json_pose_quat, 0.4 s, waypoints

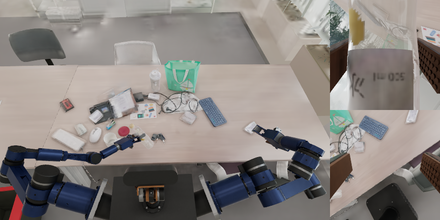R 236 -510 517, 56 -1 -83, -53 -77 -35, 75. L 429 92 192, 61 -72 -35, 45 67 -59, 61. Camera -174 -27 1368, 56 -3 -83, -4 -100 1
{"right": {"position": [0.236, -0.510, 0.517], "rotation": [0.094, -0.898, 0.327, -0.280], "gripper": 0.075}, "left": {"position": [0.429, 0.092, 0.192], "rotation": [0.407, 0.075, 0.817, -0.402], "gripper": 0.061}}

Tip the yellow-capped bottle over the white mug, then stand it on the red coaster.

{"left": {"position": [0.435, 0.155, 0.177], "rotation": [0.358, -0.079, 0.795, -0.483], "gripper": 0.050}}
